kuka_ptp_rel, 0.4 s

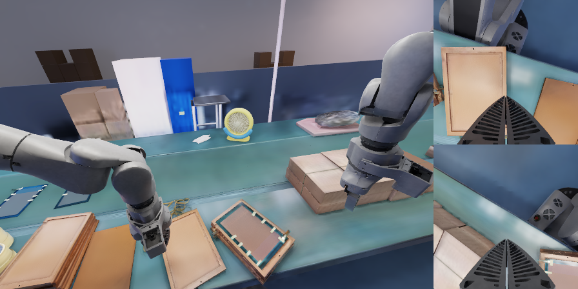R joints 85 -52 -163 -128 -58 61 22, 237 -341 205, 14 -18 -97, -64 73 -22, 0. L joints -55 65 153 -144 16 15 -61, 194 225 90, 9 5 -99, -47 88 0, 0. Base. Camera -115 26 632, 87 3 -50, 1 -100 -4

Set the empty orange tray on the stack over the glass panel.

L: PTP_REL {A1 3.62, A2 -2.01, A3 -0.43, A4 1.95, A5 0.95, A6 1.01, A7 2.38}
L: GRIP(23.0)
